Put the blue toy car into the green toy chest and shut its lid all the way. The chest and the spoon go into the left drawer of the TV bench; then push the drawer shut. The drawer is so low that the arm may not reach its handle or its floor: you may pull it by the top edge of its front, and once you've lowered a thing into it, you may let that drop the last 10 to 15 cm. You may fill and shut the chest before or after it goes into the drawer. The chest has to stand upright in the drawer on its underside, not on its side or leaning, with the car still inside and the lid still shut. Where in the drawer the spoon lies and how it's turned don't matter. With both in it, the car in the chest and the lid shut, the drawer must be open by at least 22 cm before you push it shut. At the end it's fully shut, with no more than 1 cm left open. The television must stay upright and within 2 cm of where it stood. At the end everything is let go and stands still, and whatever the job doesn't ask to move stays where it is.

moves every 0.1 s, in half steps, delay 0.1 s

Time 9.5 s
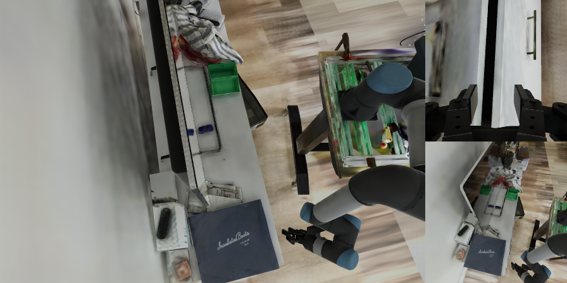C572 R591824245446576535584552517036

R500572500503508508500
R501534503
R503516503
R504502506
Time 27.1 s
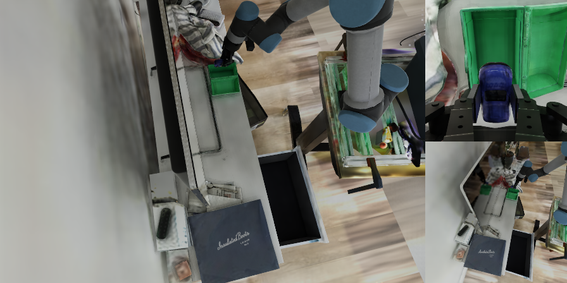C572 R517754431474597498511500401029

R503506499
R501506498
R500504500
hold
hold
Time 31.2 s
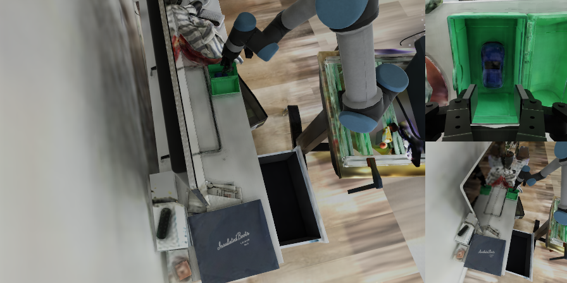C572 R518762427477597502512505401036

R511504395540504481500
R510502397540504481500
R512506398539504483500
R512510398539504483500
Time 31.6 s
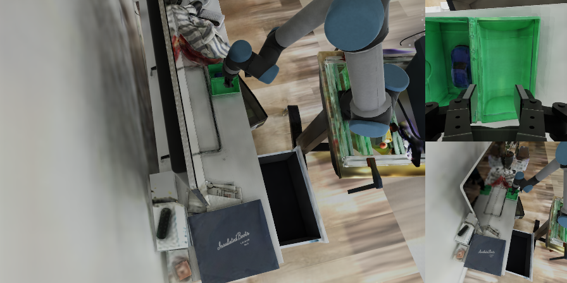C572 R520763408490596527512528405036

R510526432525502489500
R505540465511502494500
R503532493
R502514496
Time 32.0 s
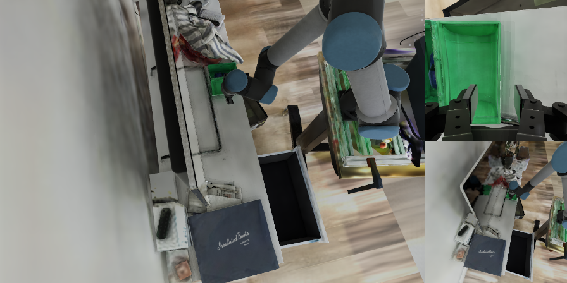C572 R521769399495592538512538408036

hold
hold
R499516506
R500532515
R500544520
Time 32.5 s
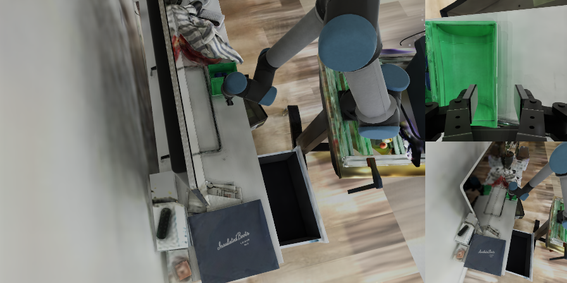C572 R521771400495592538512538409036

R500544520
R500536515
R499528513
R498514508
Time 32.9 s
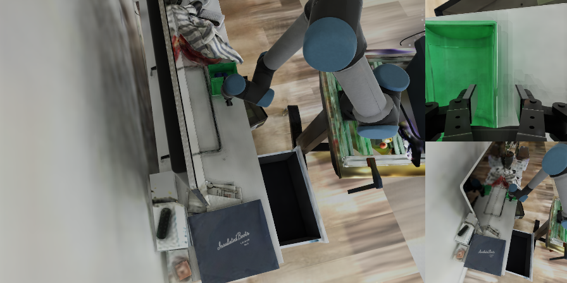C572 R521778403495592538512539409036

R500506504
R499500502500500500464
R500500500500500500464
R500500500500500500464
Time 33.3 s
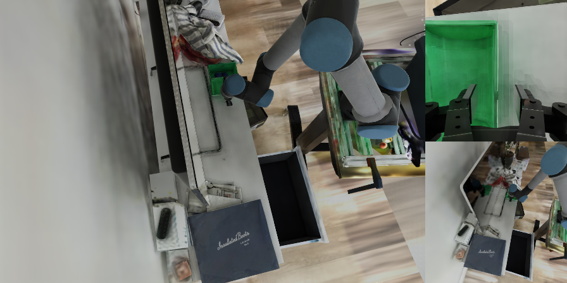C572 R521779403495592538512539409021

R500500500500500500479
R500500500500500500494
hold
hold
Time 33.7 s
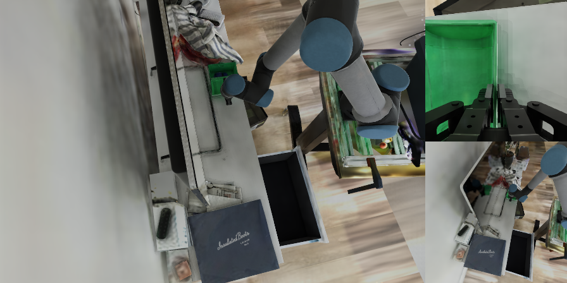C572 R521779403495592538512539409004

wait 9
R501496498490500498496
R501490498481500498496
R504472491460498495496
R507458485445498494496
R514446475432498490496
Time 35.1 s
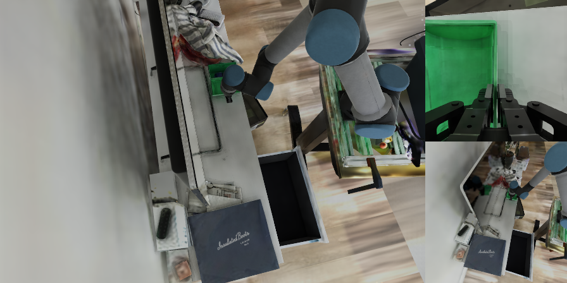C572 R523774401499599512514512402004

R517444473432500490496
R518442475432500490496
R516444479431500492496
R515446487431498492496
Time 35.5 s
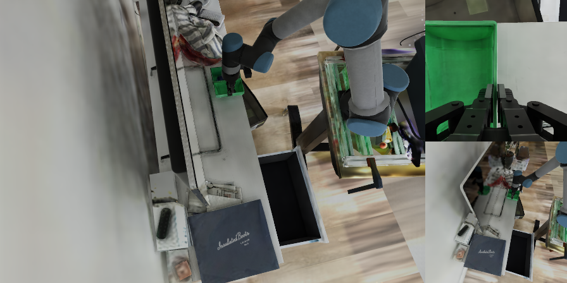C572 R527765396506594467514467407004

R514448489431498492496
R512452497432498490496
R513456500430498490496
R514464504430498490497
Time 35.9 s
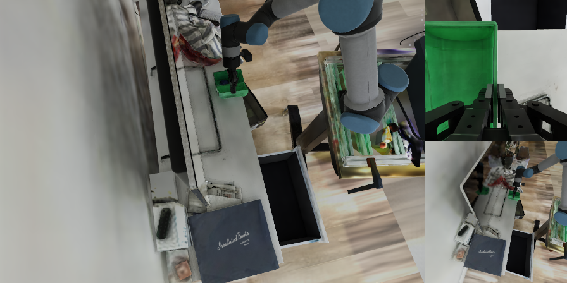C572 R530756395512570430511428431003

R513468506432498490496
R508476517434500489496
R502480525437500488496
R497488525453500492496
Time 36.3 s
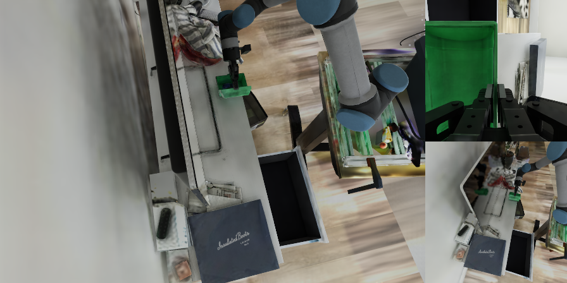C572 R531752397516538409506408462004

R498492519469500495496
R498498510489500499497
R500500504
hold
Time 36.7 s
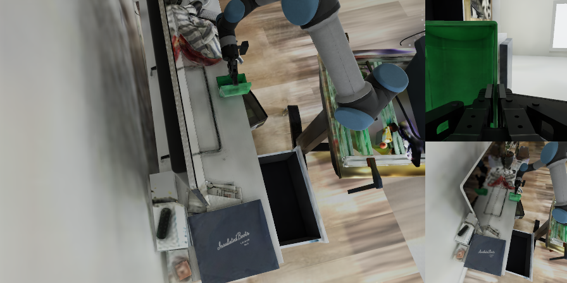C572 R531752399517526405504403474004

hold
R497496501
R497496501
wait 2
R500500500
R500502500
R500504500
hold
R500504500
R500506500
R500508500
R500508500
R500508500
R500508500
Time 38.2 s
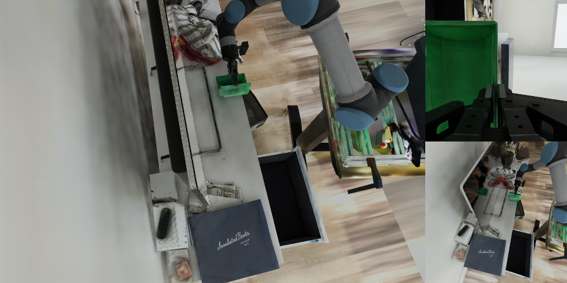C572 R531752400517526405505404474004

R501510498
R501510498
R501510498
R501510498
R500500500
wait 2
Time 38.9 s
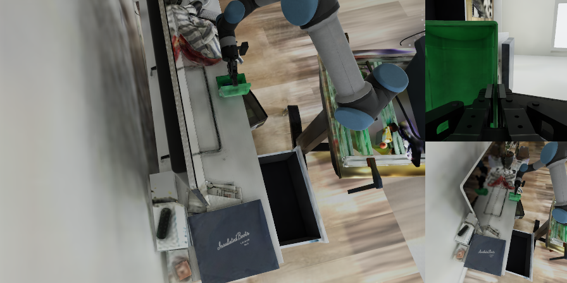C572 R530752400517526405505403474004

R500504500
R500504500500500500524
R500502500500500500524
R501500498500500500524
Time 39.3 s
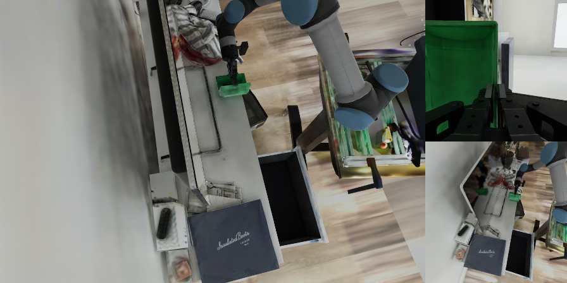C572 R530752400516526405505404474014

R501500498500500500514
hold
hold
hold
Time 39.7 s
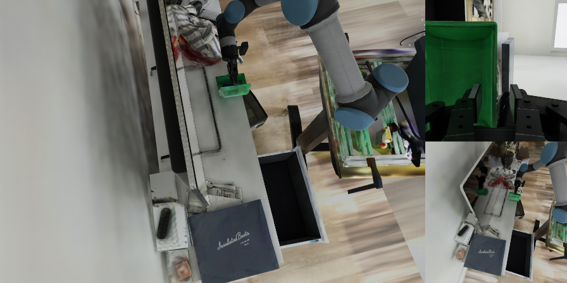C572 R530752400517526405505404474028

hold
R505492518513500501532
R507484536522500504532
R520478529556500508532
R527478508580500513520
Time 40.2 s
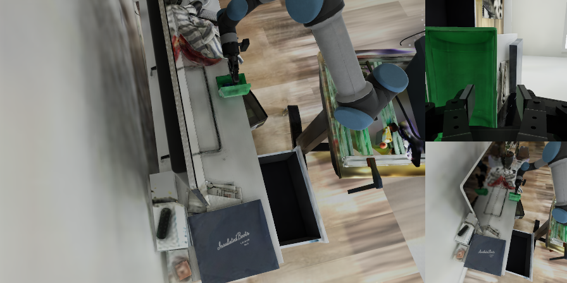C572 R532751404516540410507408461052

R536476493603502517508
R535476492605500520500
R538486485608500519500
R539496478608500519500
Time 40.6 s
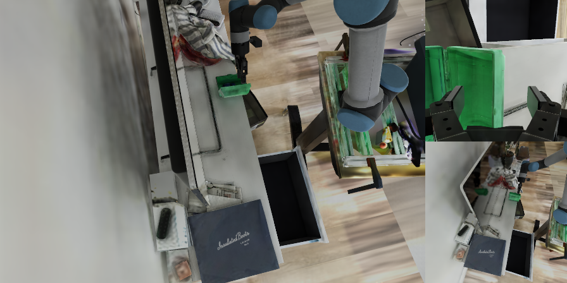C572 R540748401507592462516462409060

R540506475604502517500
R539506474600500518500
R530506479577500514500
R521504483557500511500
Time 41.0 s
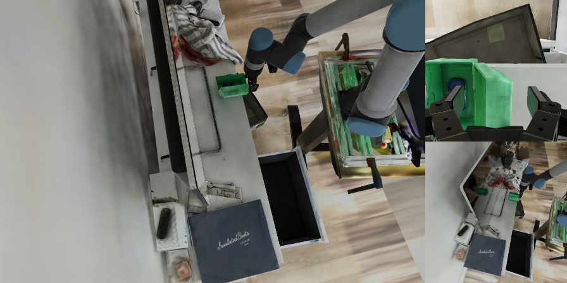C572 R546749397498599516517516403060

R510502493526500505500
R504500495510500502500
hold
hold
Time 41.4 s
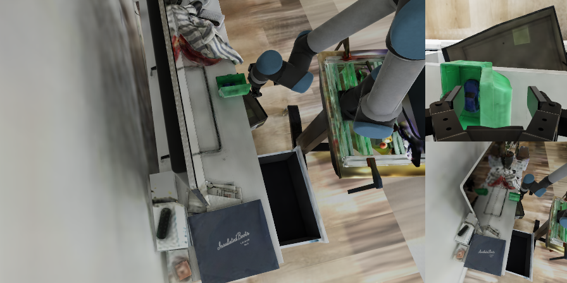C572 R547749396495596527516527405060

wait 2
R497518505504506500500
R494534508507510499500
R494552513506508501500
R495554515
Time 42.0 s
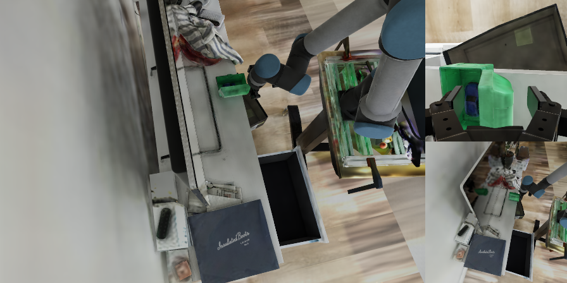C572 R546756397496595530512531406060

R498548514
R499536511
R499518506
R498508504
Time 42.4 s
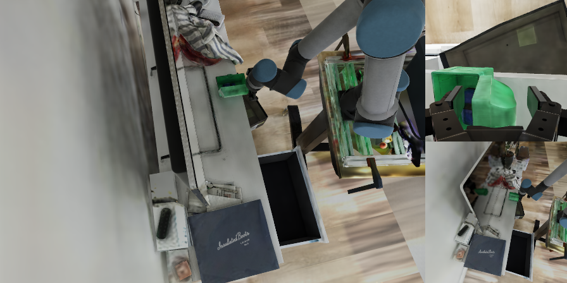C572 R546761399496595530512531406060

R500500500500500500462
R500496500500500500462
R501498498498500499460
R500498500500500500460
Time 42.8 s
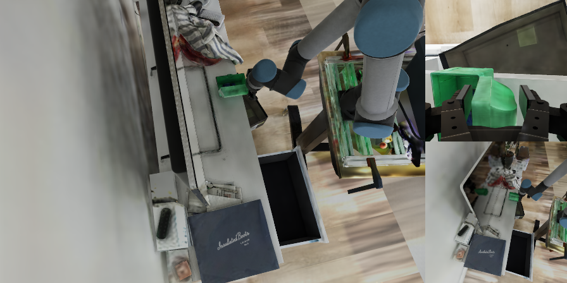C572 R546761399496595530512530406036

R498500499500500500464
R500500500500500500464
R500500500500500500464
hold
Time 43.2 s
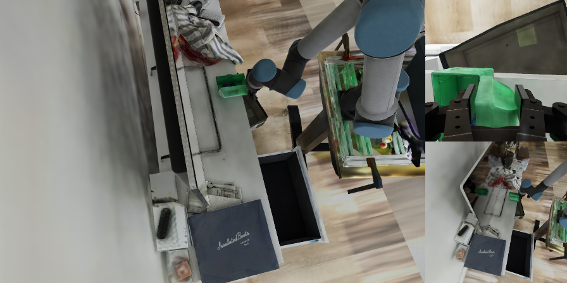C572 R546761399496595530512530406036

hold
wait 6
R499494502490500498490
R497490505482498496490
R494484517459498494490
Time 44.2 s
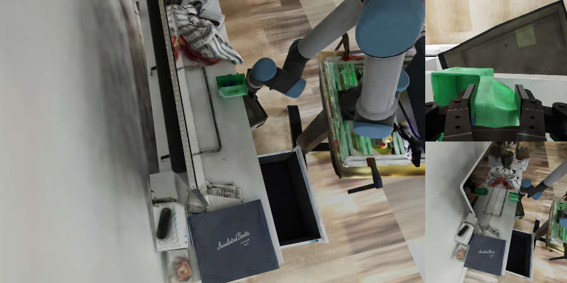C572 R546760400498597522514522403036

R493482525442498493490
R493482534429500491490
R492486536426502492490
R491492538425502492490
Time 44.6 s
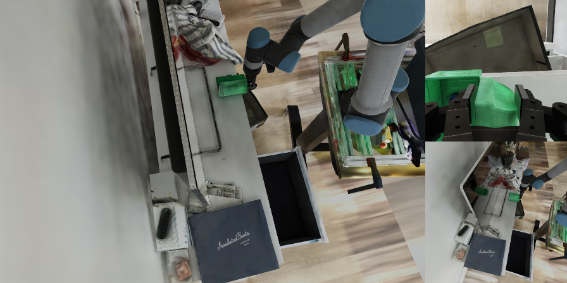C572 R546758404504599485514484402036

R490496540425502492490
R493502539425500490490
R493506539427500491490
R494512532429500491490
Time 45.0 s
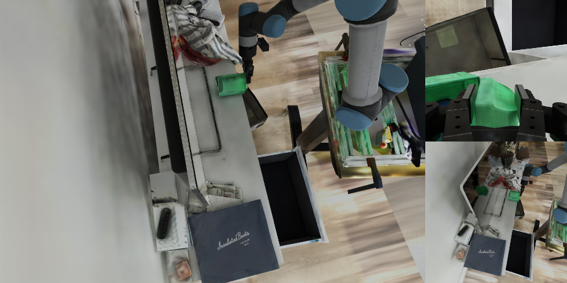C572 R544758411510576436510435425036

R495516531435502492490
R497512521454502494490
R497508516470500497490
R499502506487500499514
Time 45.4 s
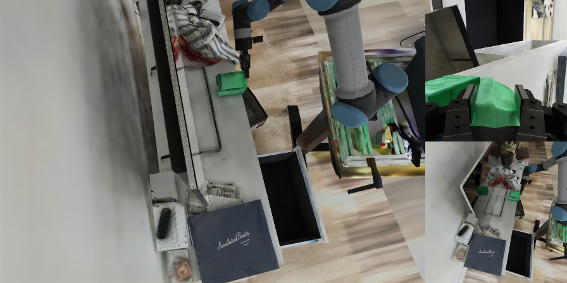C572 R544760415512555418507417445036

R497502505496500500512
R499500502500502500512
R498500504499500502509
hold
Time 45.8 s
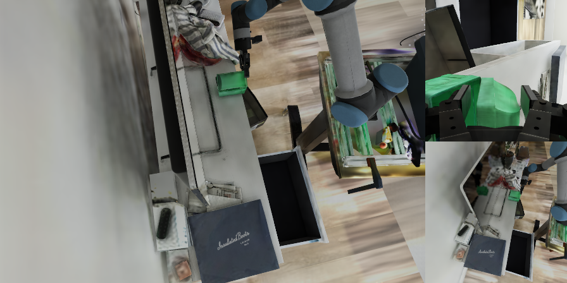C572 R544761415512554417507416446048

hold
hold
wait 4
R498490514
R495480531
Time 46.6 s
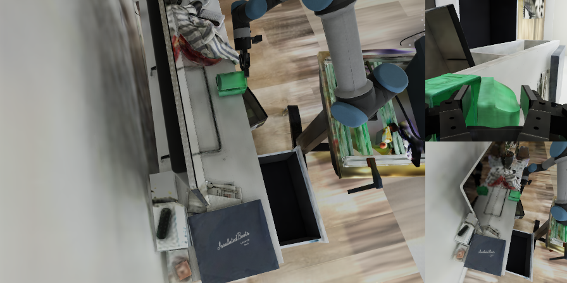C572 R544760416512554417507416447048

R493470548
R493468552
R485464537522500501500
R478460519542500504500
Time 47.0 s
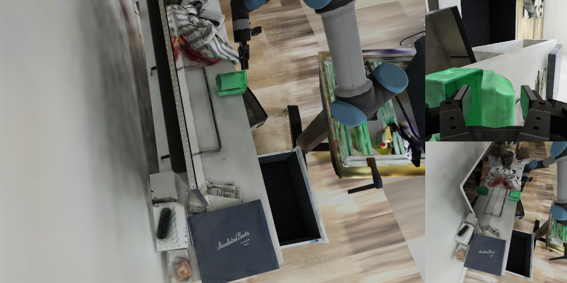C572 R542755424512556418508417445048

R466454493575500510464
R458452481591500513464
R452474456597500514464
R451494444593500512479
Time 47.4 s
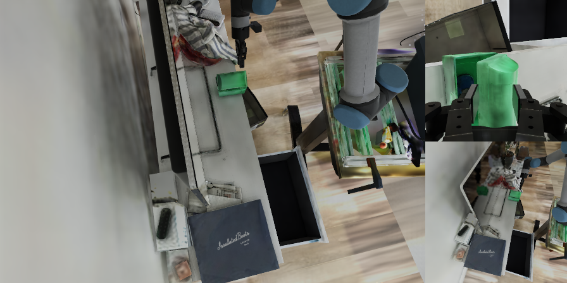C572 R535748421506590458512457410018

R459516441576498511494
R465518453564498510500
R480530477535500505500
R491538496519500502500
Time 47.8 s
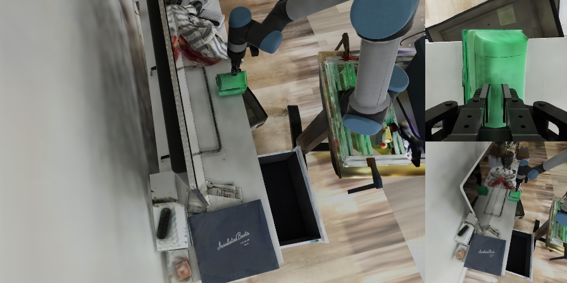C572 R528752413501600499514499401012

R499538511
R499532511
R499524511
R499520511
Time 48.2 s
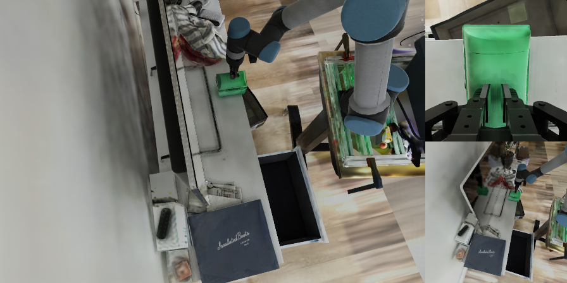C572 R528758414501600500514500401012

R498510508
R500504504
hold
hold
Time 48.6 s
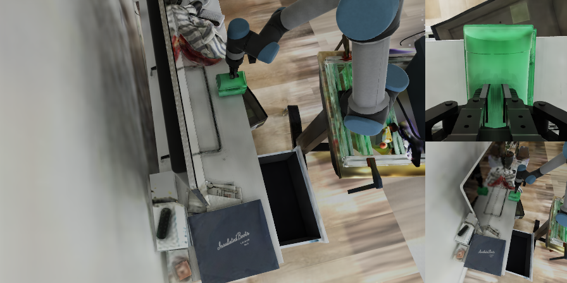C572 R528759415501600500514500401012

hold
R499502502
R499502502499502502500
R500504500
R500504500
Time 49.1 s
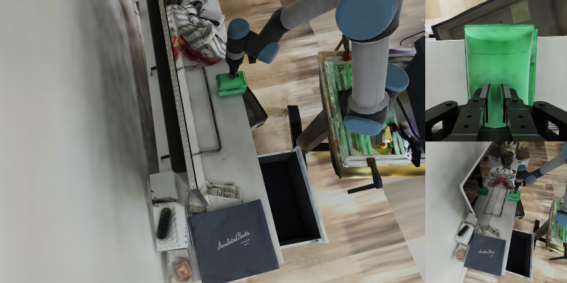C572 R528759416500600500513500401012

R500504500
R500504500
R500504500
R501506498
R501506498
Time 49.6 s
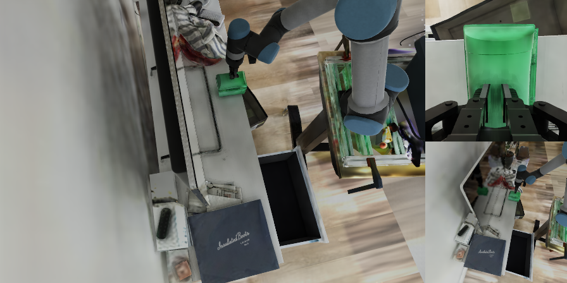C572 R528760416500600500513500401012

R501506498
R500506500
R501506498
R501506498
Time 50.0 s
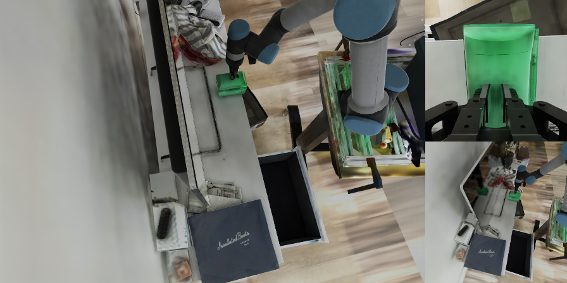C572 R528761416500600500513500401012

R500500500
hold
hold
hold
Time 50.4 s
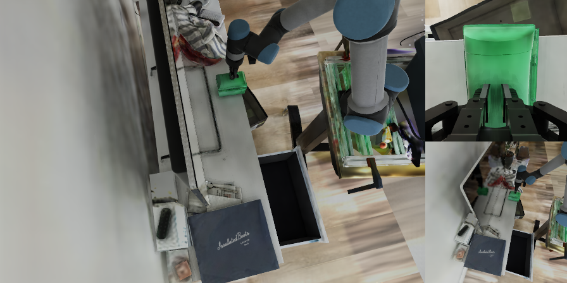C572 R528761416500600500513500401012

R500496500
R500492500
R499492497500500500540
R500494496500500500540
R500496496502500501540
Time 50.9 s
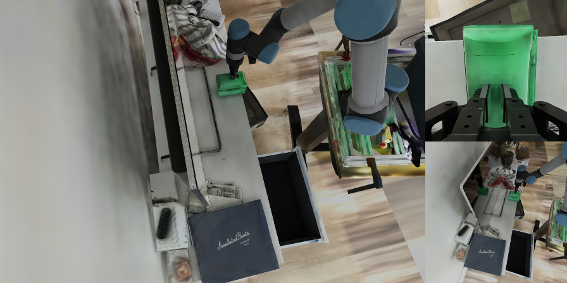C572 R528760415500600500513500401030

R500496496502500501540
R499496497502500501540
R499494497499500502536
R498494499499500502524
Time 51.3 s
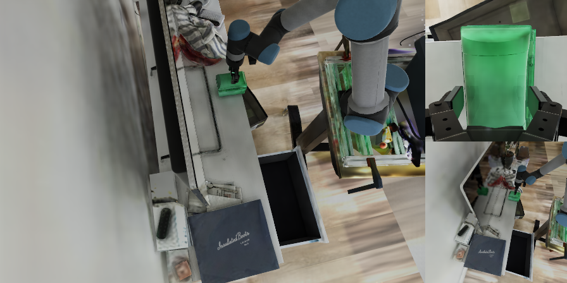C572 R528760415500600500513500401073

R498496499500500500512
hold
hold
hold
